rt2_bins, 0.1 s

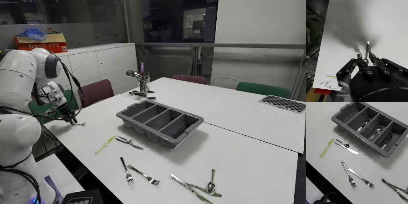R 374 514 27, 19 -30 -94, 79 61 -4, 35. Camera 35 -645 639, 66 63 -42, 67 -74 -6

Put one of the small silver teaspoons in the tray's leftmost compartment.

0 128 128 126 128 128 128 157
